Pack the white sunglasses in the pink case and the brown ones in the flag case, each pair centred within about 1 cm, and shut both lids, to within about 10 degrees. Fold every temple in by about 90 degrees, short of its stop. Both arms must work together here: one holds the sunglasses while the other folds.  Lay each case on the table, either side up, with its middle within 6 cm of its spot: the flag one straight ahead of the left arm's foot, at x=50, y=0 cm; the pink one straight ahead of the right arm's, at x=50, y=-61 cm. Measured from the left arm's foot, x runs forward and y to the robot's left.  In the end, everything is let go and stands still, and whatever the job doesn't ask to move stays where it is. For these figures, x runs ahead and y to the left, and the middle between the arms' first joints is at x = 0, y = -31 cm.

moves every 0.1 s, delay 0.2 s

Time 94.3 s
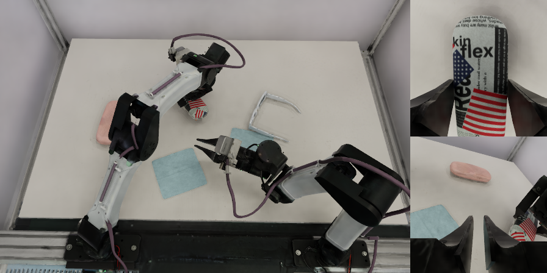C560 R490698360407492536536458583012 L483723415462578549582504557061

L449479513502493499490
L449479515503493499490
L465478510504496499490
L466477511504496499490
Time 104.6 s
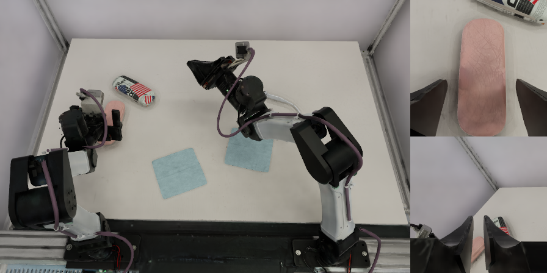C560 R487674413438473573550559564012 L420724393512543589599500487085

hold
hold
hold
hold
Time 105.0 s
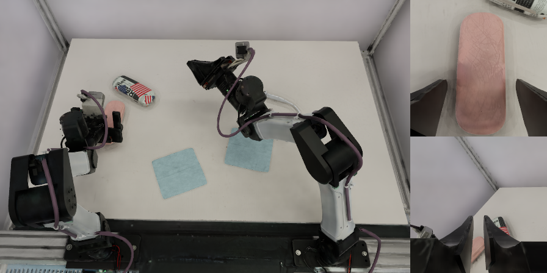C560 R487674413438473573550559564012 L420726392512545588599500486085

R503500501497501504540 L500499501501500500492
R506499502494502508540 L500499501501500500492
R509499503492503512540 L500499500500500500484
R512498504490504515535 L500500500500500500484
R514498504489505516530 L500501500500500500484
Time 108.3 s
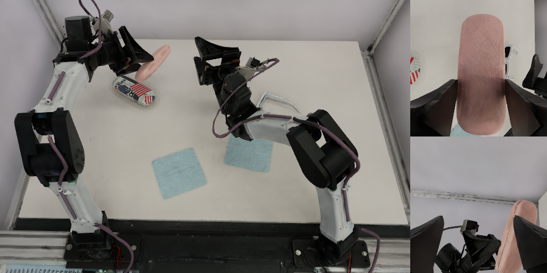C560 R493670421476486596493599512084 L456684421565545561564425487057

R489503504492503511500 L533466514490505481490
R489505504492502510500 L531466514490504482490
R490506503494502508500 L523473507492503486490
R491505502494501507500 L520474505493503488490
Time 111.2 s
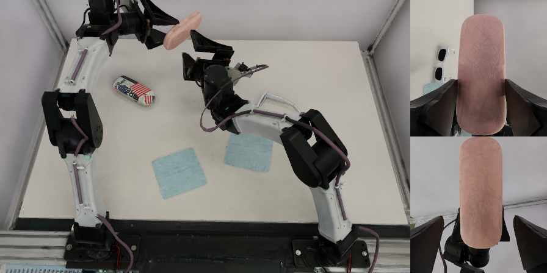C560 R488670426484497599470595499084 L476667434584527547531405501057

R498500511
R492497507
R489496506
R489498506
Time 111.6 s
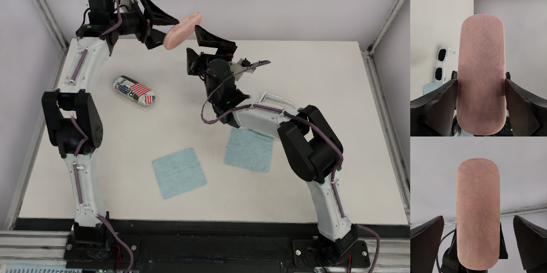C560 R491671432486497599470595499084 L476667434584527548531405500057

R489500505
R489501505
R491501504
R494501502
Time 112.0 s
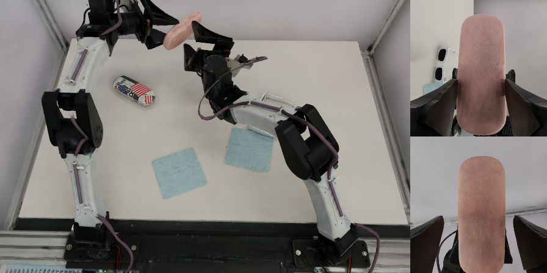C560 R489670434486496599470595500084 L476667434584527548531405500057

R496501501
R497501500
R497501500
R497500500
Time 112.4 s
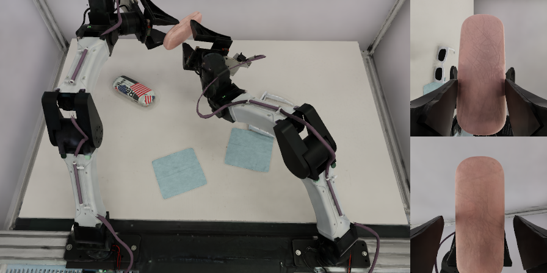C560 R488670435486497599470595499084 L476667434584527548531405500057

R497500499
R497500499
hold
hold
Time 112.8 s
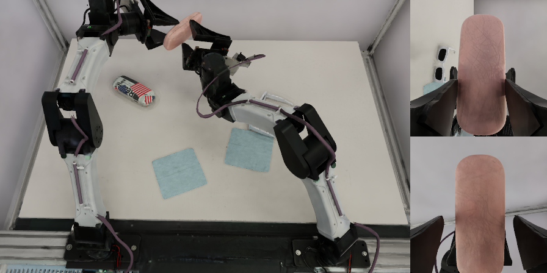C560 R487670435485497599470595498084 L476667434584527547531405501057

hold
hold
hold
hold
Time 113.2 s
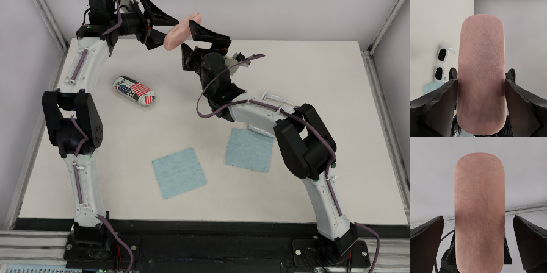C560 R487670435484497599470596498084 L476668434584527547531405501057

hold
hold
hold
hold
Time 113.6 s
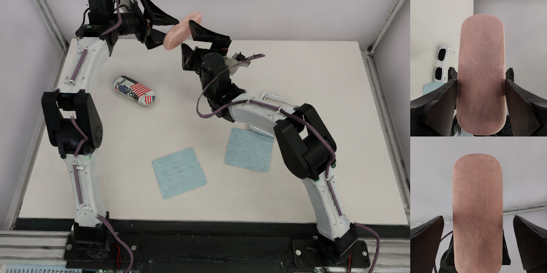C560 R487670435484497599470596498084 L476667434584527548531405500057

R500500501500501499492
R500501501500501499492
R500501501500501500484
R500501500500500500484
R500501500500500500484
R500500500500500500484
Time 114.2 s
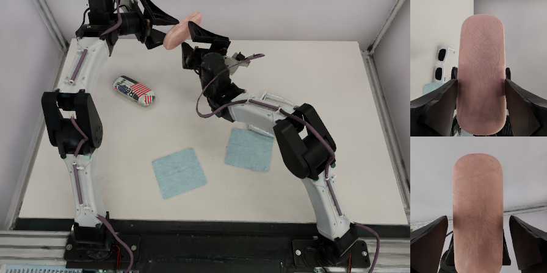C560 R487670435484497599470596498070 L476667434584527548531405500057

R502501499504501505484 L498501501496499495490
R503503498508503511484 L497501502492498490490
R503503496512504517492 L496502503489497485490
R504503494515504521492 L497500501486497482490
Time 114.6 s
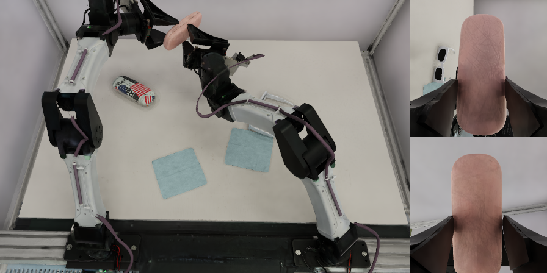C560 R487670436485497599470595499058 L476667434584527548530405501057

R505501491516505522492 L497499499485498480490
R505497489517505522490 L498496498484499478490
R505495489518505522490 L498493497484499478490
R505494490518505522490 L498492497484499477490
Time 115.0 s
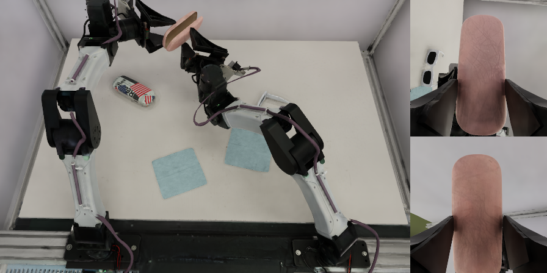C560 R488674436490484598454588510058 L474670436584520551516402511057

R504494491518505521490 L497492498484499477490
R504496491517505520490 L497493498484500477490
R503496492512504514490 L499494497487501483490
R502497493507502508490 L501496497491503489490
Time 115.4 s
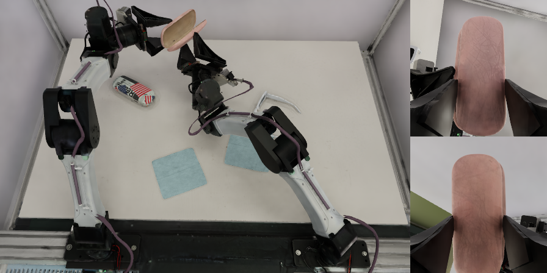C560 R489675435499470595439576524058 L473670437584511554499402521057

R501500496 L501499498494503494490
R500502498 L501501499497503496490
R499504499 L500503501498502498490
R499505500 L500504501
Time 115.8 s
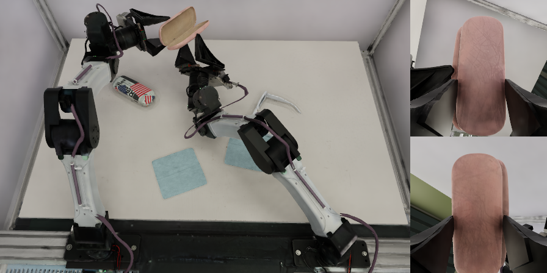C560 R490673433506459591431564533058 L473668436584505553486406530057

R499506501498501498490 L500505502
R498507501498501498490 L500506502
R498507501497501497490 L500506502
R498506502498501497490 L499505502
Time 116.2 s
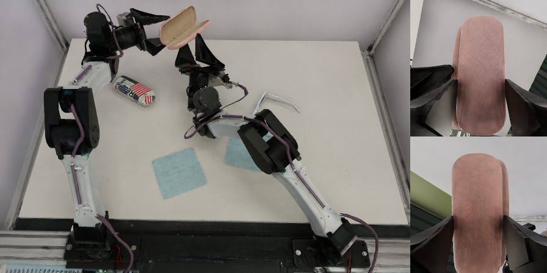C560 R490672433507458591430563534058 L473667436585504552485406531057

R498506502498500497490 L499505502
R498506501498500498490 L499504502
R498504501 L500503501
R499503500
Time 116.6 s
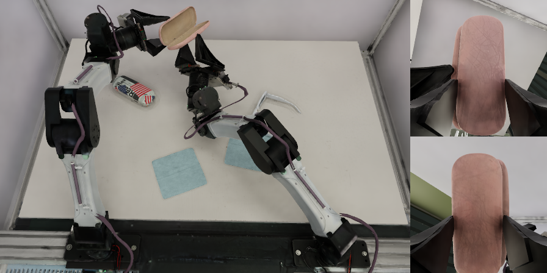C560 R490672433507459591430563534058 L473668436585504552484407532057

R499502500
hold
hold
L500498500
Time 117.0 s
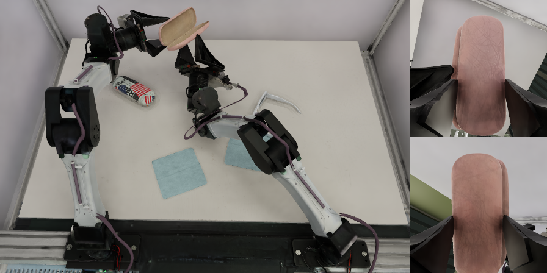C560 R490673433507460591431564533058 L473669436585504552484407532057

L500498500
L501497500
L500498500
L500498500
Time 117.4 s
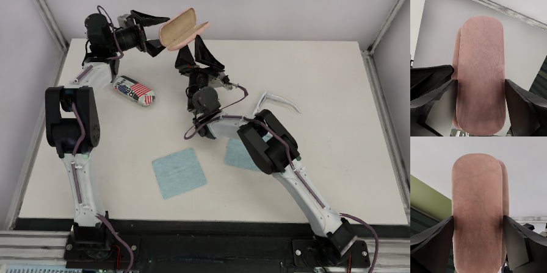C560 R490674433507460591431564533058 L473669436585504552485406532057

L500498500
L500498500
L500498500
L500498500500500499529
L500498500500500499529
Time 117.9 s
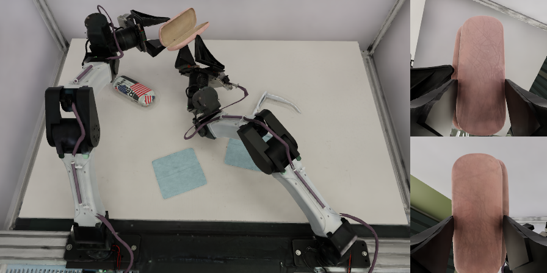C560 R490674433507460591431564533058 L473669436585504552485406532057

L500498500500500499525
R502492497503499503490
R502492497503499503490
R502492497503500503490 L500501502
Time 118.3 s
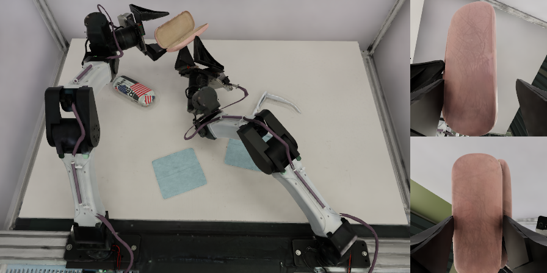C560 R489676434506462592433567532058 L473668436586504551486406532085

R502492497503500503490 L499501502
R502493497503500502490 L500502501
R502493498502500502490 L499502501
R502494498 L490506507
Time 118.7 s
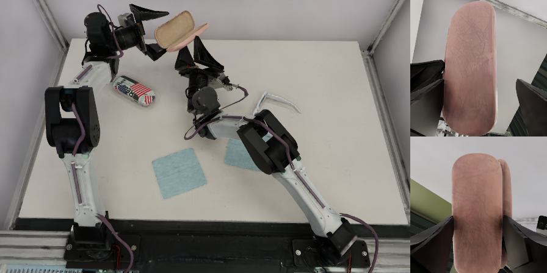C560 R489675434506462592433567532058 L473668436586504550485406532085

R501495498 L481510513
R515499502500496494490 L473513519
R528503505498492487490 L465515523
R532506505497490482490 L474513503501499505500
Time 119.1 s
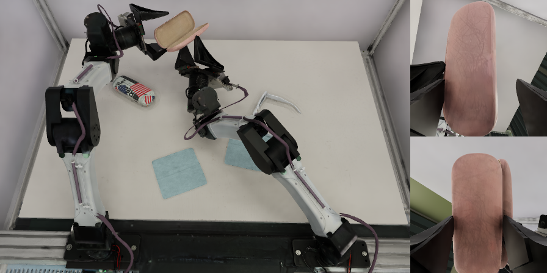C560 R489675433506461592433567532058 L472669436587503550485406532085

R533496506498491483490 L482504486506497509500
R528482504501491486490 L495501465509499514500
R513478495502489486490 L510501452510502517500
R505479488502488485490 L515500449511503518500
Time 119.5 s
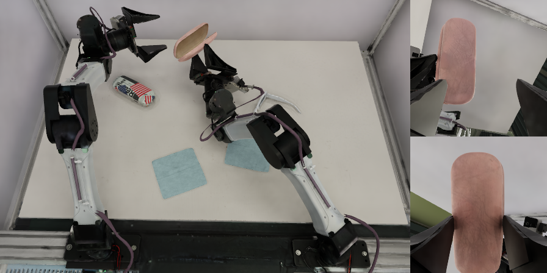C560 R496685435495469595442579523058 L466674440586505550487406532086

R500484485501487485490 L519504449511504519500
R500485489501491489490 L515511463507503515500
R501488489501492489490 L514517464505503515500
R502490488501493488490 L514521463504502515500
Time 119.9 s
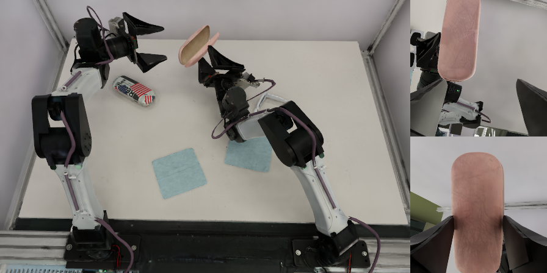C560 R499687433479473594454587515058 L469672425586512550502402520086

R502494484500492486490 L517523454504502517500
R503488487501494489490 L515515461504503514500
R501487486502494489490 L516512460506503514500
R499488484502494489490 L514515461506503515500
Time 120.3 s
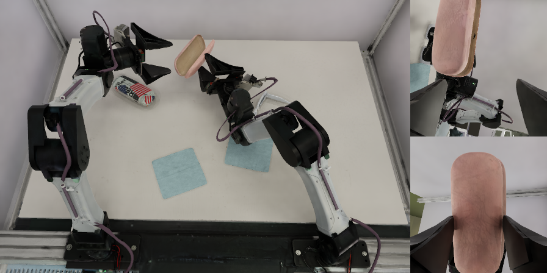C560 R497692429468480593465593508058 L474676415584520550515402515086

R498493481501493486490 L517523454505503517500
R500490485501495489490 L514519462503503514500
R498490484501495489490 L515518461505503515500
R496491483502494489490 L514520461505502516500
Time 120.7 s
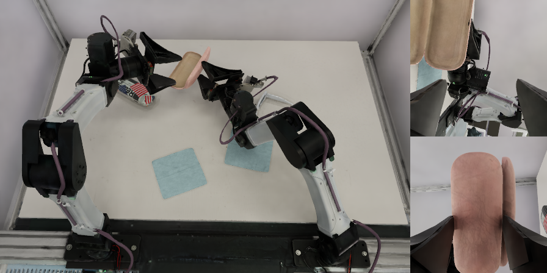C560 R495696424459487590476597503058 L479677405583526549527404506086

R494496479501493487490 L517525454505502518500
R496493484501495489490 L513521461503503515500
R494494483501495489490 L512520462504503515500
R492494482501494488490 L511523463504502516500
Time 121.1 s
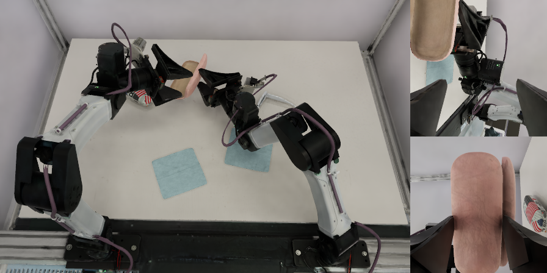C560 R494699420453494588488599500058 L485679394581533549538408498086

R491497479500493486490 L513529456504501518500
R493495483501494489490 L512525461503502516500
R494497486501494489490 L510522462504502516500
R495500489500493488490 L508523465505501517500
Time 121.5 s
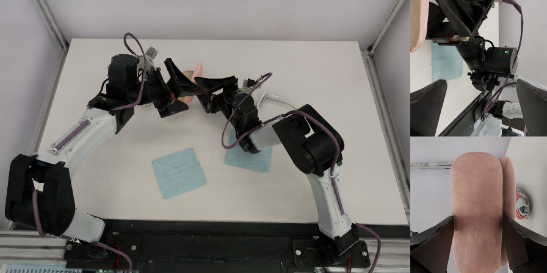C560 R491703415447503585501600497058 L491682383578538550549413491086

R494505489499493486490 L510529459505501519500
R496500490500494488490 L508527463503501517500
R497498493501494489490 L505525465503500517500
R497496495501494489490 L502525469503499517500
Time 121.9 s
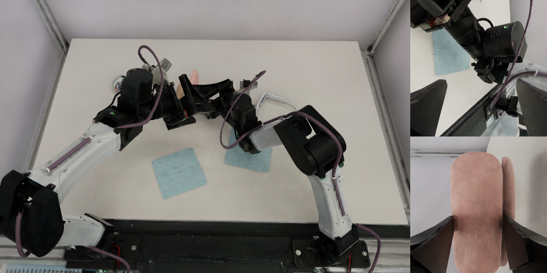C560 R489709412443512581513599495058 L497684372575543550558420483086

R497495496501494490490 L502527468503499518500
R498491499502494491490 L502526469503500517500
R498484501503495494490 L497525477502499515500
R498483504504497497490 L491523487501498512500
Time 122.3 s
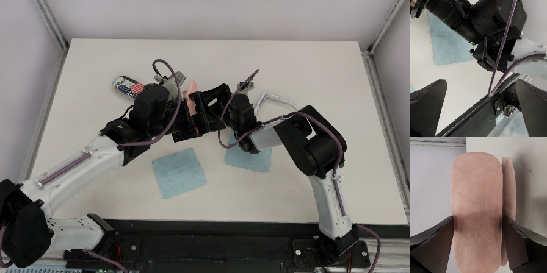C560 R488716410440522577525597492058 L502686364572547551564427478086

R500486504504499499490 L489521493500499510500
R501489504504500500490 L488519495499499508500
R502492505504500500490 L490517494499500507500
R502494505503501501490 L491516493498501507500
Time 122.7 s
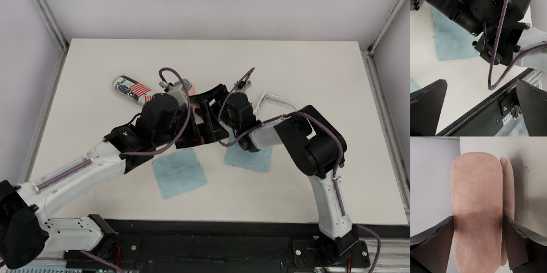C560 R487718409438525574530595493058 L503688360568550554569432476086

R502497505503501501490 L492516492498501507500
R502500506503501501490 L493513493498502506500
R502500506503501501490 L495510494499501504500
R502500505 L497505497
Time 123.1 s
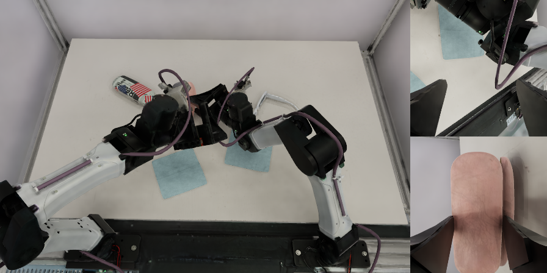C560 R487718409438525574531595494058 L502690359566553554572435476086

R503499505 L499502499
R503497505
R503497505 L502498501
R503497505 L502498501
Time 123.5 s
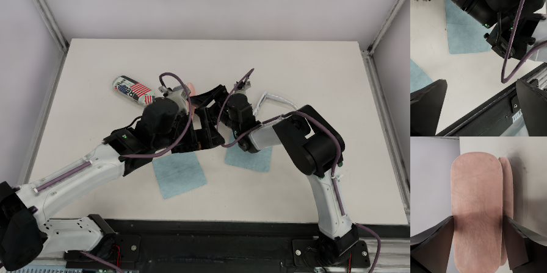C560 R487719409438525574531595494058 L500692358564556553574437476086

R502497504 L502498501
R501497503 L501498501
R500497502 L501498501
R501497502 L501498501
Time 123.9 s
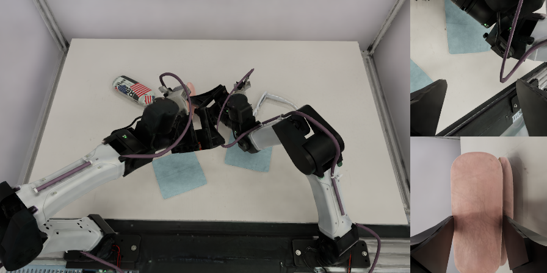C560 R486719409437524574530595495058 L501692358564556553574437476086

R501498502 L501498501
R500498502 L501498501
R500499501 L501498501
R500499501 L501498501
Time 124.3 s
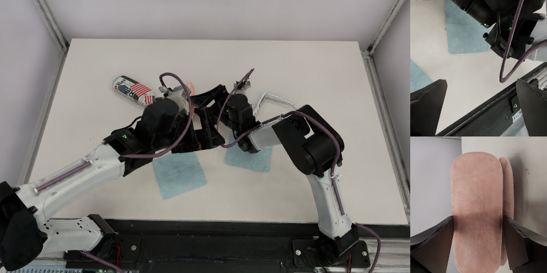C560 R486718409437523574530595496058 L501692358564555553574437476086

L501498501
L501498501
L501498501
L501498501
L501498501
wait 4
R500500500500500500516 L500500501503501506500
R500500500500500500516 L500500501506502511500
R500500500500500500514 L500500501509504517500
L498501501511504521500
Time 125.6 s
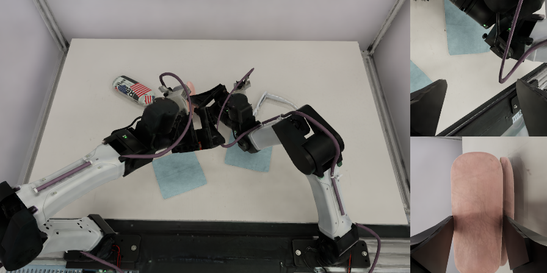C560 R486718409437523574530595496065 L501692358564555554574438475086

R509499499 L494504502511504524500
R517498499 L491507502511503526500
R525498498 L489508503511503527500
R530497496 L489508503511503527500
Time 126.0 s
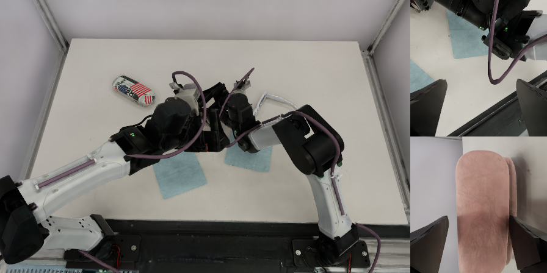C560 R487718409437523575530595496073 L503690358559558557581451466086

R531494492 L488508502511503527500
R528486491 L488507503512503527500
R520465491503498501500 L487506503511503525500
R514451492503498501500 L487505503510502524500
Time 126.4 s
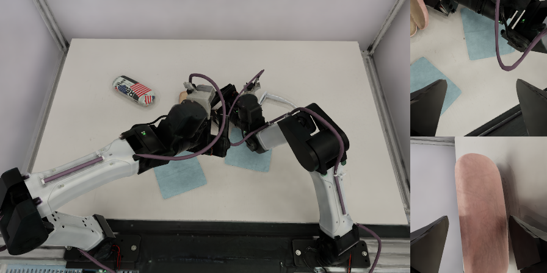C560 R494722410439526575531595493073 L503691358550562561586470460086

R508447491502497501500 L487504504509502522500
R515458479503495497500 L489503503506501517500
R524477470502493493500 L490503503504500512500
R532493462502492489500 L490503502502500509500
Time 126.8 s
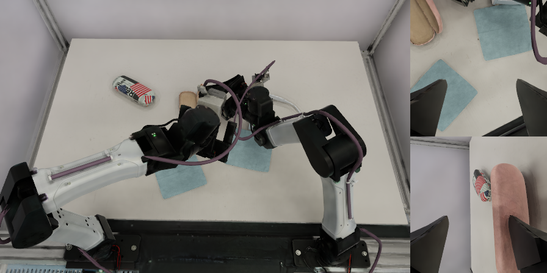C560 R499707410438519576528596499073 L502691358540564566588492454086

R528504465499493490500 L492502502501500507500
R527502464501492490500 L495504502500500506500
R526499462502490490500 L497506503500500506500
R531499457503489488500 L499507505500500505500
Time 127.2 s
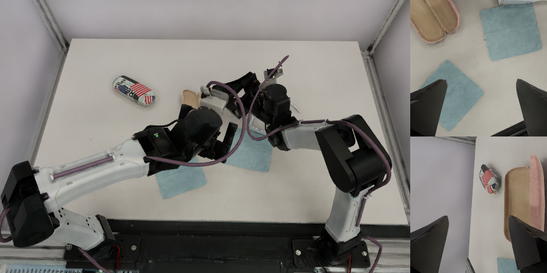C560 R507699404436517575533594506073 L501692359537564568589497454086

R526499463502491490500 L499506504500500504500
R525498462503491490500 L507509513
R525502460502490489500 L515512522
R530507455501489488500 L523516530
